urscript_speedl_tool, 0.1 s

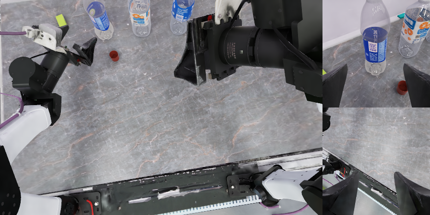R 64 395 155, -62 71 34, 77 44 47, 55. L -225 582 319, 40 1 92, 92 2 -40, 85. Camera 741, 2 98 18, 100 -2 0

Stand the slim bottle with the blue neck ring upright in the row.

halt
